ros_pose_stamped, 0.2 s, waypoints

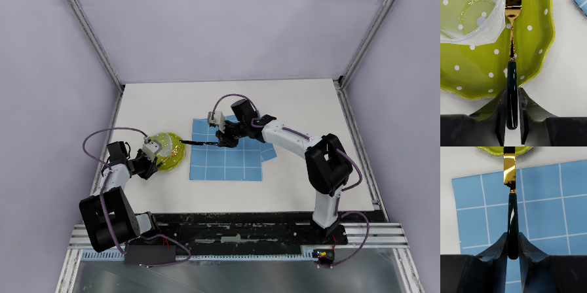R 336 53 121, 12 78 -62, 99 -14 2, 14. L 263 326 50, 55 -43 -72, -65 -76 -4, 13. Camera -162 26 955, 50 3 -87, 0 -100 -3
right_pose: {position: {x: 0.3363, y: 0.0527, z: 0.1210}, orientation: {x: -0.676, y: -0.593, z: -0.336, w: 0.282}}
right_gripper: {position: 0.0138}
left_pose: {position: {x: 0.2629, y: 0.3255, z: 0.0497}, orientation: {x: 0.867, y: -0.327, z: 0.359, w: 0.113}}
left_gripper: {position: 0.0134}

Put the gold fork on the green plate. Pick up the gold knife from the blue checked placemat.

right_pose: {position: {x: 0.3282, y: 0.0566, z: 0.1248}, orientation: {x: -0.658, y: -0.602, z: -0.328, w: 0.312}}
right_gripper: {position: 0.0000}
left_pose: {position: {x: 0.2574, y: 0.3165, z: 0.0475}, orientation: {x: 0.860, y: -0.328, z: 0.364, w: 0.143}}
left_gripper: {position: 0.0000}
